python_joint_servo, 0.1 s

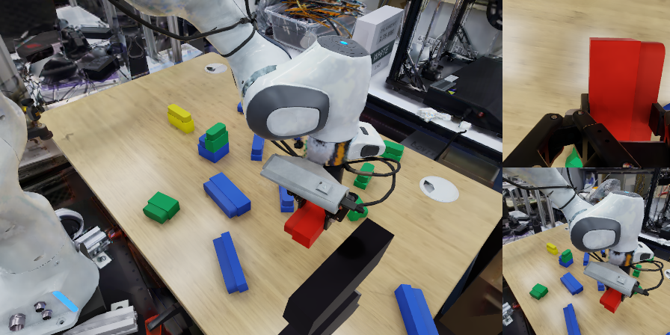R joints -15 7 -7 -136 2 144 -43, 470 -199 107, 0 -2 -100, -32 95 -2, 55. Camera 138 -487 624, 40 62 -68, 84 -54 0
arm.servo_j([-0.269, 0.125, -0.123, -2.367, 0.026, 2.513, -0.743])
arm.gripper.move(0.055)

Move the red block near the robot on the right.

arm.servo_j([-0.301, 0.239, -0.135, -2.271, 0.084, 2.521, -0.736])
arm.gripper.move(0.016)
